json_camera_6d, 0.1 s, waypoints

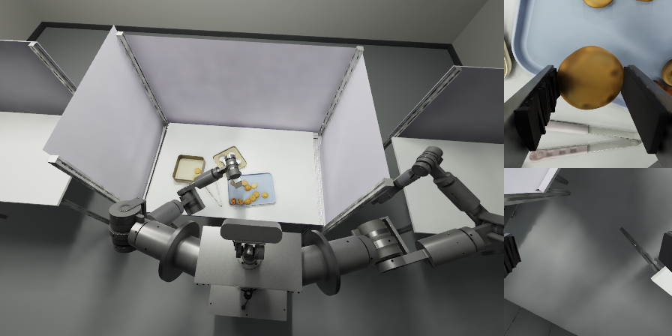R 625 138 1125, -1 45 90, 81 -52 26, 96. L -115 88 1459, -1 46 89, 47 78 -40, 42. Camera 1428, 1 -46 -89
{"right": {"position": [0.625, 0.138, 1.125], "rotation": [-0.584, -0.728, 0.358, 0.812, -0.521, 0.264], "gripper": 0.096}, "left": {"position": [-0.115, 0.088, 1.459], "rotation": [0.882, -0.417, 0.222, 0.472, 0.785, -0.402], "gripper": 0.042}}

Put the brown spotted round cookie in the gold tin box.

{"right": {"position": [0.625, 0.138, 1.125], "rotation": [-0.584, -0.728, 0.358, 0.812, -0.521, 0.264], "gripper": 0.096}, "left": {"position": [-0.168, 0.053, 1.469], "rotation": [0.900, -0.386, 0.204, 0.436, 0.802, -0.408], "gripper": 0.039}}
